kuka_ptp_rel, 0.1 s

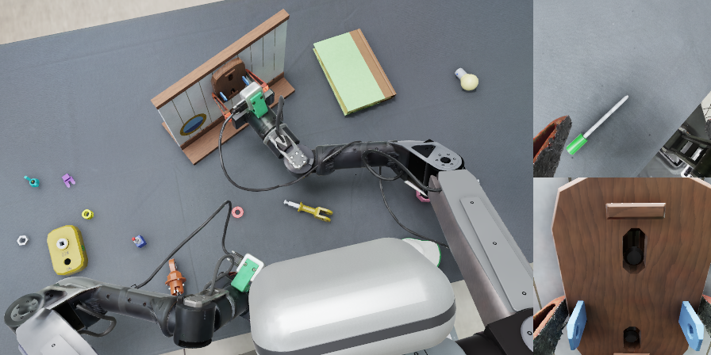R joints 10 166 -92 -129 -53 101, 611 30 175, 91 41 2, 41 -91 1, 82. L joints -4 138 -19 53 88 -68, 180 94 111, 14 -43 -89, -72 -66 21, 89. Camera 164 69 1029, 26 -7 -96, -25 -97 0

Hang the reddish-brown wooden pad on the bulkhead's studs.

R: PTP_REL {A1 -0.16, A2 0.01, A3 -0.25, A4 -0.42, A5 0.17, A6 0.32}
R: GRIP(61.6)
